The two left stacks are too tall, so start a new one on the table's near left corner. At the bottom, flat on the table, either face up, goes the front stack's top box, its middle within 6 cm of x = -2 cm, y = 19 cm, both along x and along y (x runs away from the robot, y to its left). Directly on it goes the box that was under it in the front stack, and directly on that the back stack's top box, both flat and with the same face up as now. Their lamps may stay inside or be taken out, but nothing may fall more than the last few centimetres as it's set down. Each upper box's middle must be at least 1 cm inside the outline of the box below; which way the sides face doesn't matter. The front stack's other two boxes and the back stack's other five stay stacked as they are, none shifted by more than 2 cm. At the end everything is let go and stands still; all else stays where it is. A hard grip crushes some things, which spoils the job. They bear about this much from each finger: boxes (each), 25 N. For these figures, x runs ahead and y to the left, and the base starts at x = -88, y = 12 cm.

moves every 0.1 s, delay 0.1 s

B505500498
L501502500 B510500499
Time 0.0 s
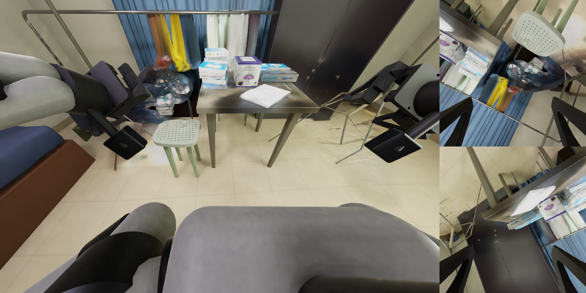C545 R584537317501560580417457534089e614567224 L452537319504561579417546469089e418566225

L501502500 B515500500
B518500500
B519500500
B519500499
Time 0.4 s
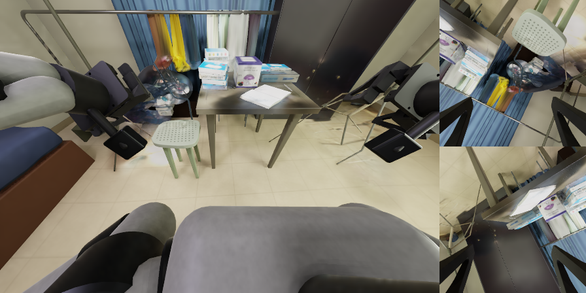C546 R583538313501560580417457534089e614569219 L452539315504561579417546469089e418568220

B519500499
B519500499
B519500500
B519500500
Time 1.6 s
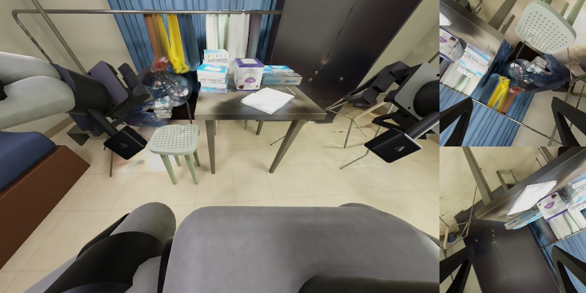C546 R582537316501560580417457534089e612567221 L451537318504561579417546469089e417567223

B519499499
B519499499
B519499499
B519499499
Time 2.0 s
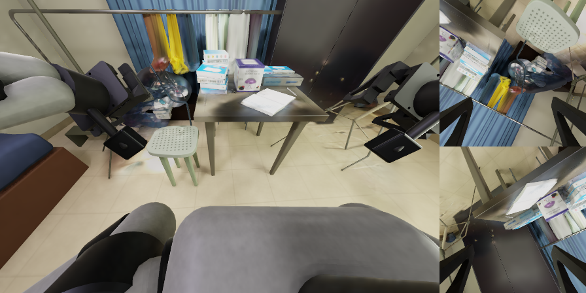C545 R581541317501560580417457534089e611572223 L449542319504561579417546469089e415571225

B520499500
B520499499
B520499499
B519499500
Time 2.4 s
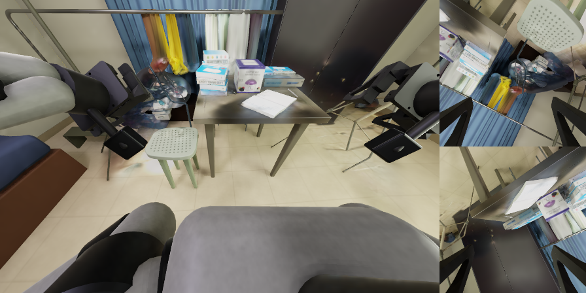C546 R580534312502560580417457535089e609565217 L448534314505561579417546469089e413564220

B519499500
B519499499
B519499499
B519499499
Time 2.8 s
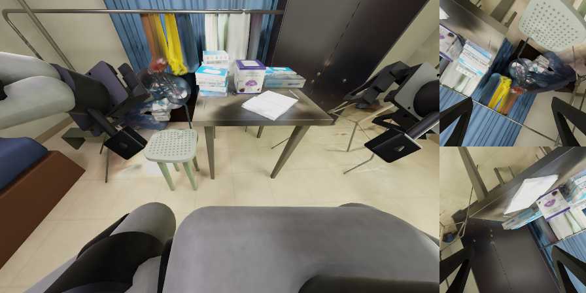C545 R587541317501560580417457534089e617571223 L455541318504561579417546469089e421571224

B519499499
B519499499
B519499499
B520498500
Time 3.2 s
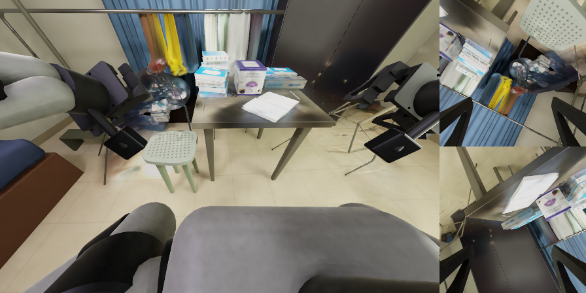C545 R579541317501560580416457534089e610572223 L448541318504561579417546469089e414571224

B520498500
B520498499
B519499499
B519499499
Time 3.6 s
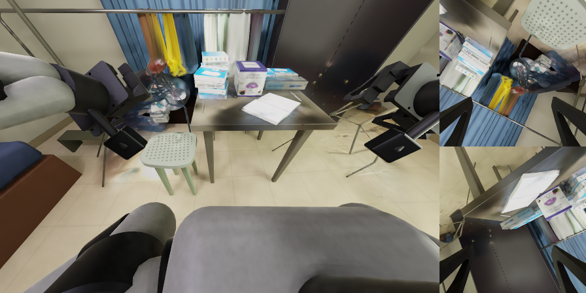C546 R582535317502560580417457534089e612565222 L450535319505561579417546469089e416565224

B519499499
B519499499
B519499499
B519499500
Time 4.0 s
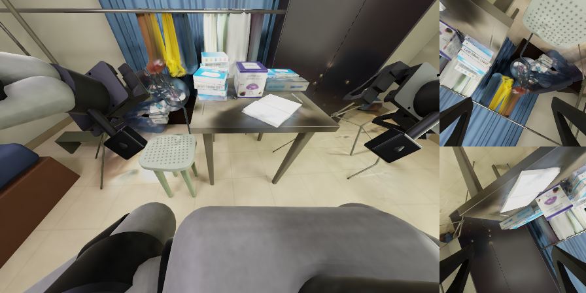C545 R587536323501560580416457534089e617566229 L455536324504561579417546469089e422566230

B519499500
B519499499
B520499499
B520498499
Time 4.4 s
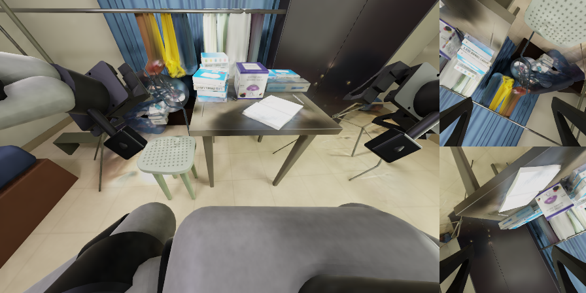C545 R581538319500560580416457533089e613568225 L449538318503561579418546468089e417567224

B520498499
B519498500
B519499500
B519499499
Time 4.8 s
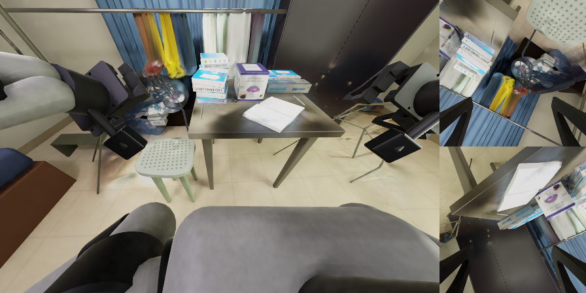C547 R583534315501560580416457533089e614565221 L451535316504561579417546468089e418564222

B519499499
B519499499
B519499499
B519499500
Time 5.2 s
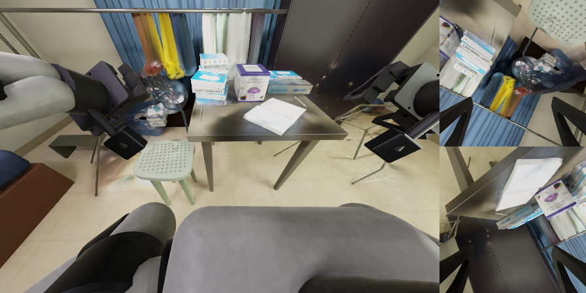C546 R581536318501560580417457534089e611567224 L449537320504561579417546469089e415566226

B519499500
B520499499
B520498499
B520498499
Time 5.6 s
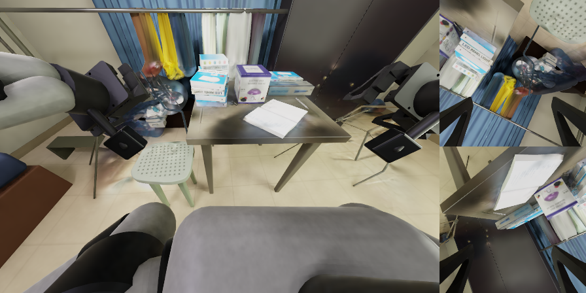C546 R584543317502560580417457535089e613573223 L452543321505561579417546470089e417573227

B519498499
B519499500
B519499500
B519499499
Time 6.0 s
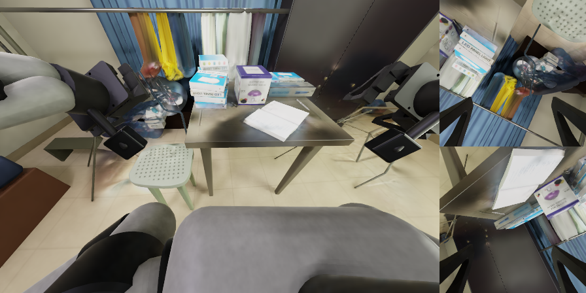C546 R582537318501560580416457534089e612568223 L450538319504561579417546469089e417567225

B519499499
B519499499
B519499499
B519499500
